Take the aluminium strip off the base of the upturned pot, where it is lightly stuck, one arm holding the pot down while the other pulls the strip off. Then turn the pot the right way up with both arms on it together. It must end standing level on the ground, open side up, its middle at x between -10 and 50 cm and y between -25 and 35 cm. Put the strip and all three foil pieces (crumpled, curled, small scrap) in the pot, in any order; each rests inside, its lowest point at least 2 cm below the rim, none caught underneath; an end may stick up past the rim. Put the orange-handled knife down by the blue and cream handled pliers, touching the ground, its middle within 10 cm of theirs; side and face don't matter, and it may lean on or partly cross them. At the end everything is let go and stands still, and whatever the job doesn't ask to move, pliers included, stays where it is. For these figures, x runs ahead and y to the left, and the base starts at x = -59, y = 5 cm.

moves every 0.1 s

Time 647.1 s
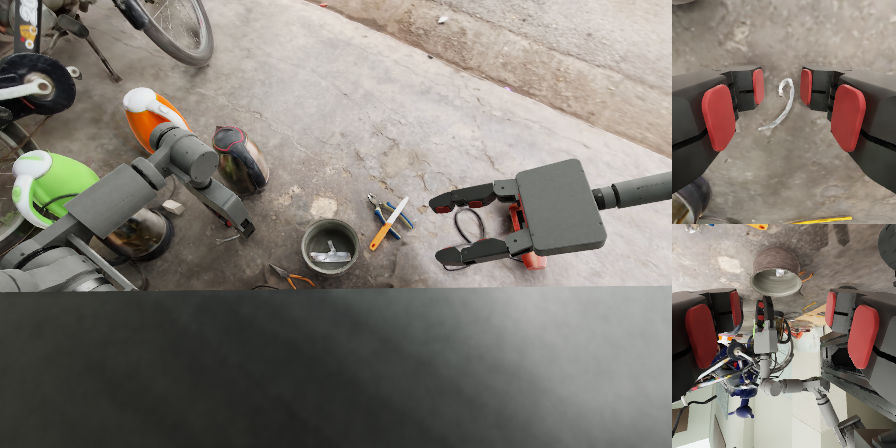C566 R561670318415553500499500400106e668573261 L425729347502600504578501438056e394612280 E500565

hold
hold
hold
hold
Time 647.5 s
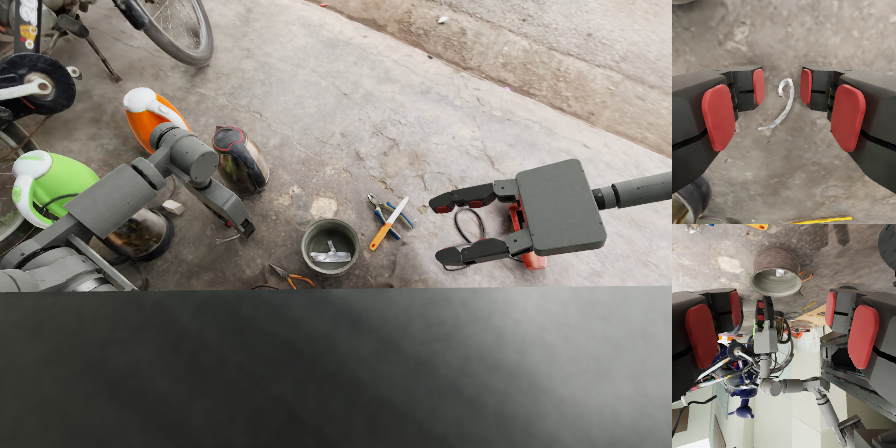C566 R561670318415553500499500400106e668573261 L425729347502600504578501438055e394612280 E500565

L500500500
hold
L500499499
hold
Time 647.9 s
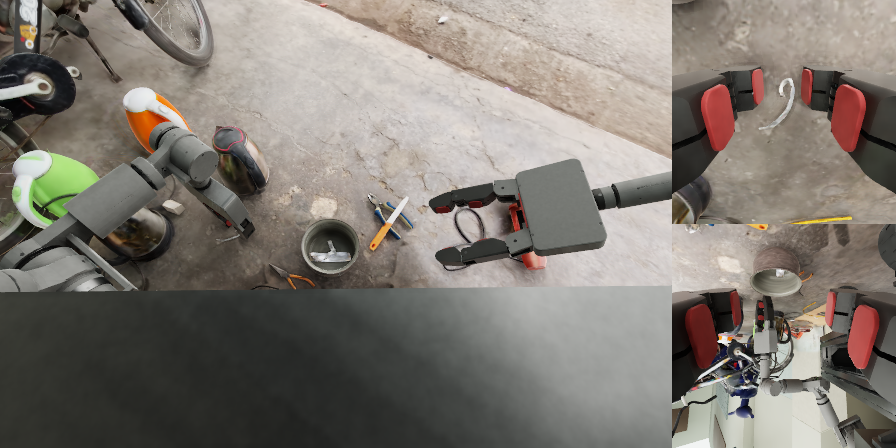C566 R561670318415553500499500400106e668573261 L425729347502600504578501438057e394612280 E500565

hold
hold
L500501500500500500508
hold
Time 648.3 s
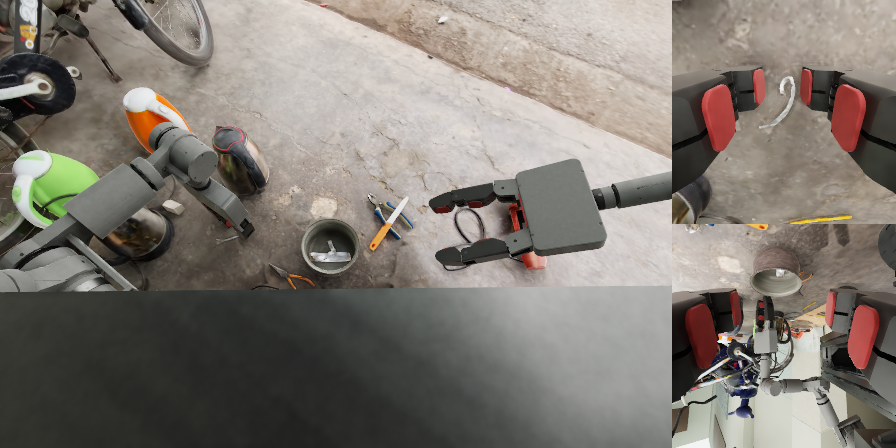C566 R561670318415553500499500400106e668573261 L424729346502600504578501438054e393612280 E500565

hold
hold
hold
L500500500500500500506
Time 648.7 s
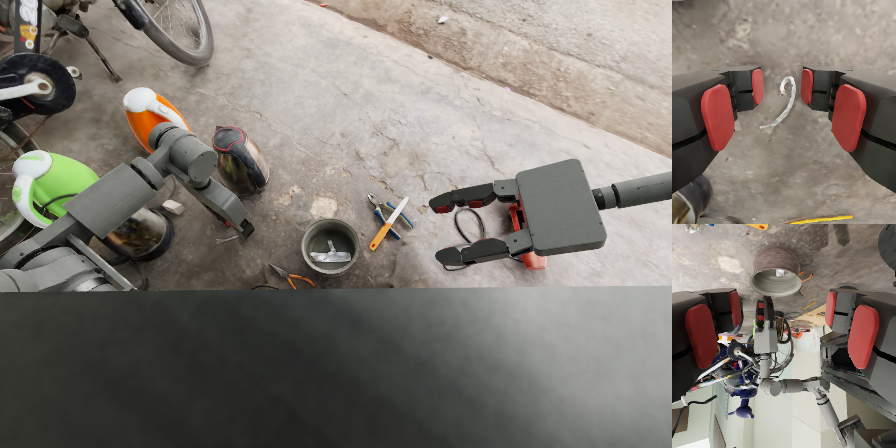C566 R561670318415553500499500400106e668573261 L424729346502600504578501438056e393612280 E500565

hold
hold
L500500500500500500505
hold
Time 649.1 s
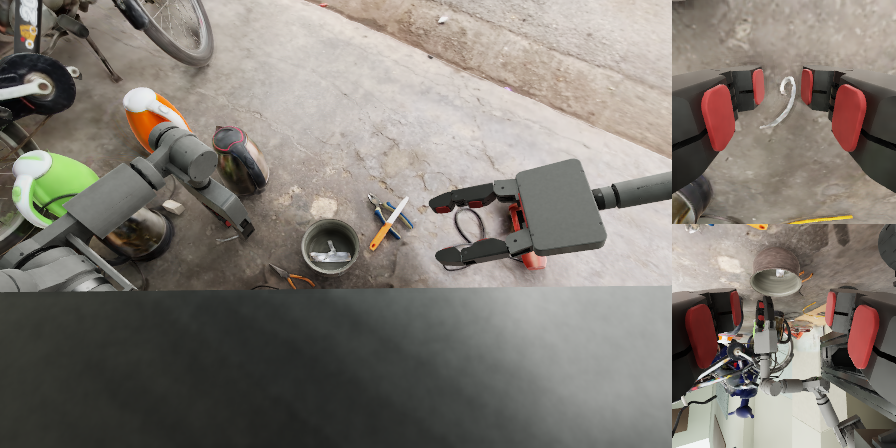C566 R561670318415553500499500400106e668573261 L424729346502600504578501438054e393612280 E500565

hold
L501500500500500500505
hold
hold
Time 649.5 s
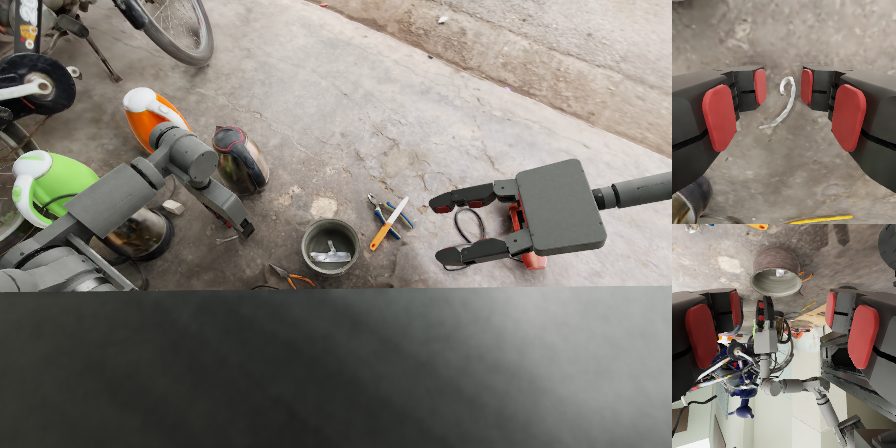C566 R561670318415553500499500400106e668573261 L424729346501600504578501438053e393612280 E500565

L500500500500500500506
hold
hold
L500500500500500500506
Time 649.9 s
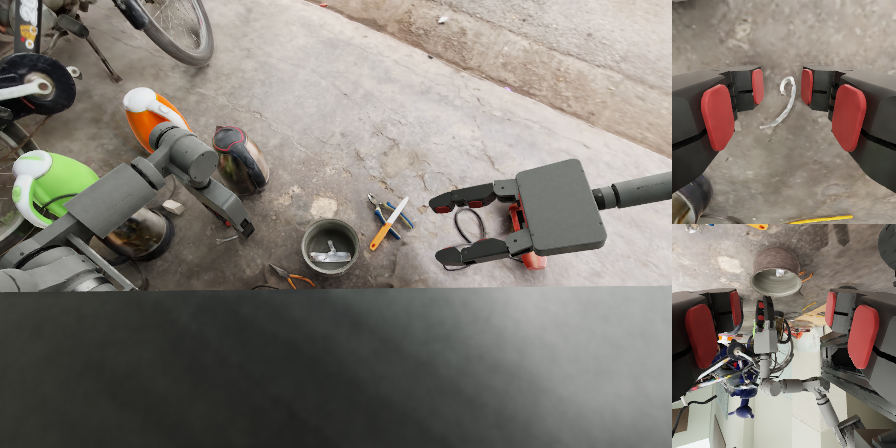C566 R561670318415553500499500400106e668573261 L424729347501600504578501438056e394612280 E500565

hold
hold
L500500500500500500506
hold
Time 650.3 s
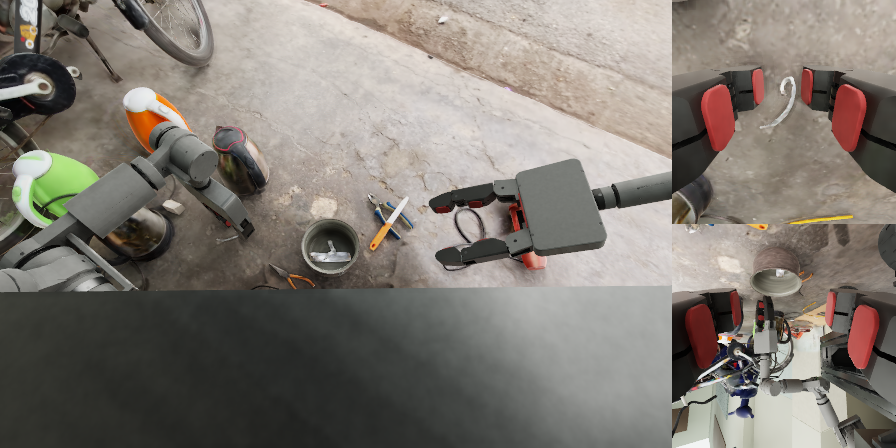C566 R561670318415553500499500400106e668573261 L424729347501600504578501438055e394612280 E500565

hold
L500500500500500500505
hold
hold
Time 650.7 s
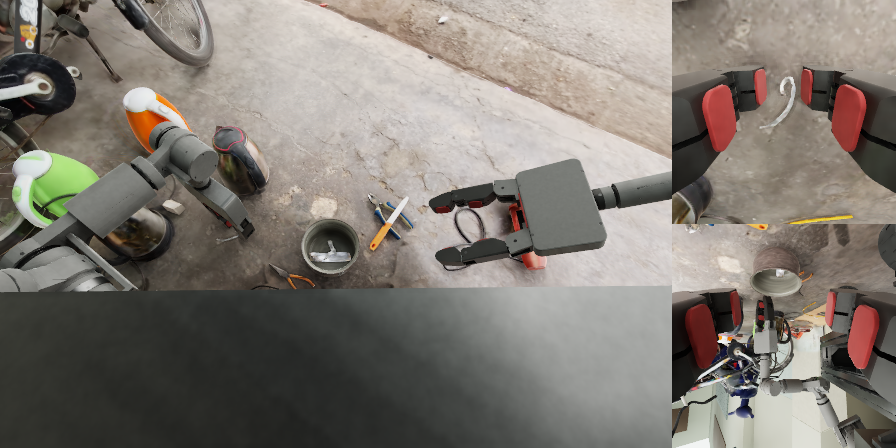C566 R561670318415553500499500400106e668573261 L424729347501600504578501438055e394612280 E500565

L500500500500499500505
hold
hold
L500500500500500500506
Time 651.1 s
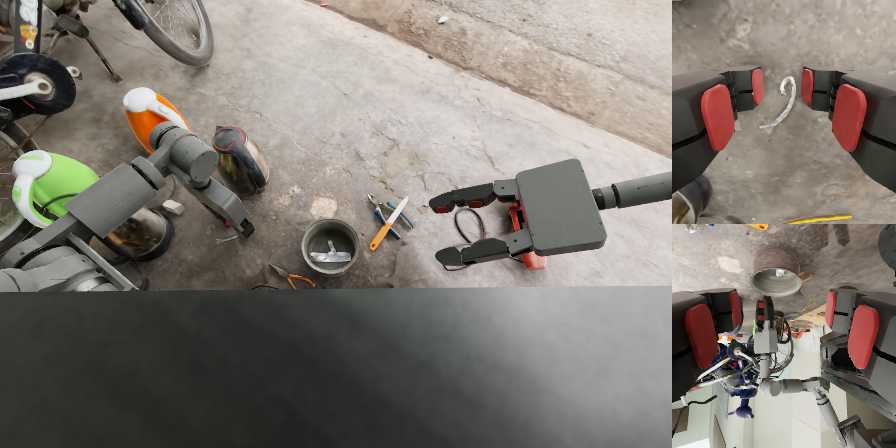C566 R561670318415553500499500400106e668573261 L424729346501600504578501438056e394612280 E500565

hold
hold
L500500500500500500507
hold
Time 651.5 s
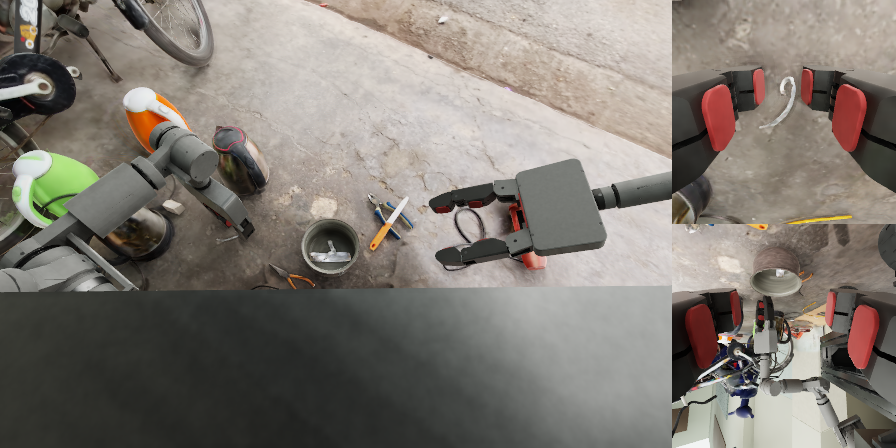C566 R561670318415553500499500400106e668573261 L424729347501600504578501438055e394612280 E500565

hold
L500500499500500500506
hold
hold
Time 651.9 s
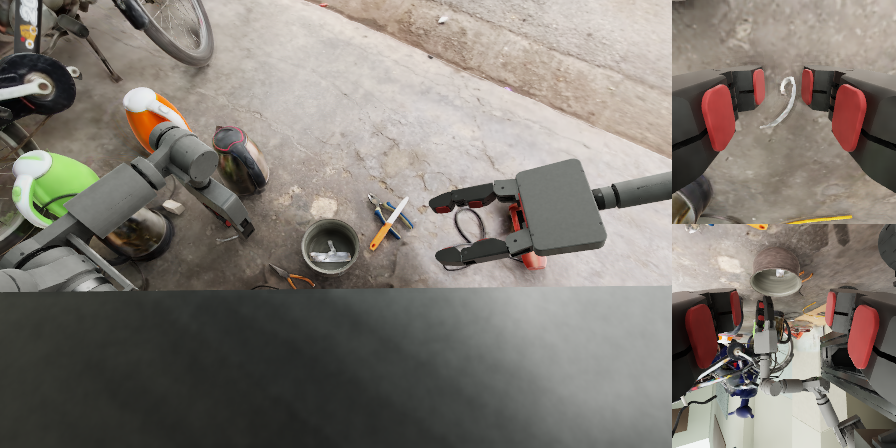C566 R561670318415553500499500400106e668573261 L424729347501600504578501438056e394612280 E500565

L500500500500500500505
hold
L500500500500500500505
hold
